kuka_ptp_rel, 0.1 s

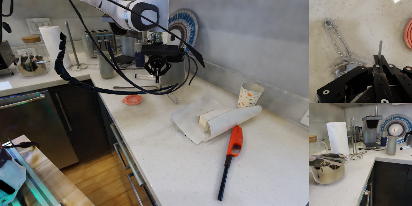R joints -23 21 4 -96 -2 118 -51, 622 -223 98, -1 -1 -100, -52 85 0, 4. Camera 67 -597 405, 68 48 -55, 57 -82 0

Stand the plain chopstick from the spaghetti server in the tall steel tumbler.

GRIP(0.0)
